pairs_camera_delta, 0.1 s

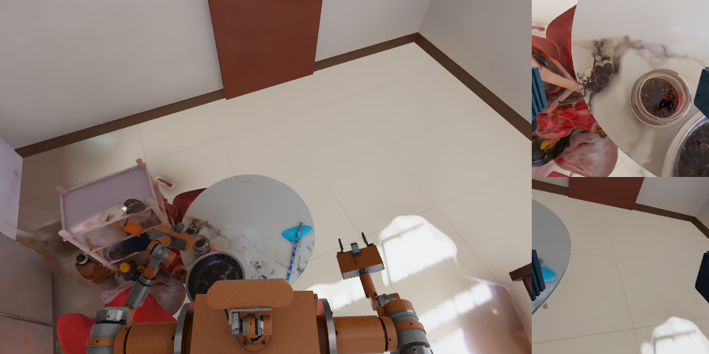R 357 261 1270, -4 -59 81, 94 -30 -17, 88. L -361 244 1350, 12 0 99, 94 31 -11, 88. Camera 1470, -2 -55 -83

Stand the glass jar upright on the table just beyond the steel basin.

L: position x=+9 y=+5 z=+7 rotation rx=-5.9 ry=+0.3 rz=+4.1
